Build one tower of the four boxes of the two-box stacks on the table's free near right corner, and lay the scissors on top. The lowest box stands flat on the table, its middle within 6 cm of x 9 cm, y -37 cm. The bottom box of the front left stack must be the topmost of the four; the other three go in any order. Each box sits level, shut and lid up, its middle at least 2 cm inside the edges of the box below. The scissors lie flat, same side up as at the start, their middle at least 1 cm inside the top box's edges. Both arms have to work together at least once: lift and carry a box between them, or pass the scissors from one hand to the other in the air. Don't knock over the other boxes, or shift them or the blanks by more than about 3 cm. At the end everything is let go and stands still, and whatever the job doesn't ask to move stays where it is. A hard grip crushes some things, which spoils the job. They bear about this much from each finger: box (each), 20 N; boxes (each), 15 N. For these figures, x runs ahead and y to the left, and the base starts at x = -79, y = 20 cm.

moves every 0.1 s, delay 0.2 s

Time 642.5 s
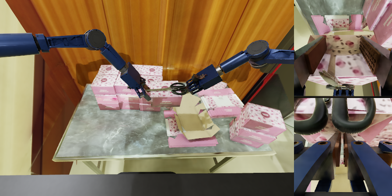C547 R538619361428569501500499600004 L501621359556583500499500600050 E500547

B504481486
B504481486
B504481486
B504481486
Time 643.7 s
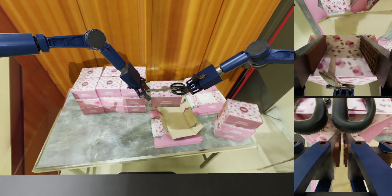C547 R538619361428569501500499600004 L501621359556583500499500600050 E500547

B504481486
B504481486
B504481486
B504481487
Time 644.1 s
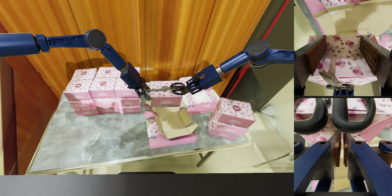C547 R538619361428569501500499600004 L501621359556583500499500600050 E500547

B504481486
B504481486
B504481486
B504481486
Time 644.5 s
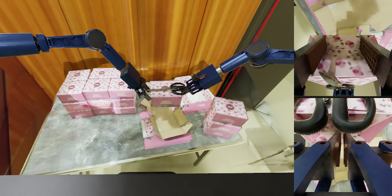C547 R538619361428569501500499600004 L501621359556583500499500600050 E500547

B504482486
B504482487
B503482487
B503481486
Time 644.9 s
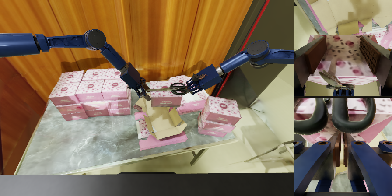C547 R538619361428569501500499600004 L501621359556583500499500600050 E500547

B503481486
B503481486
B503481486
B503481486
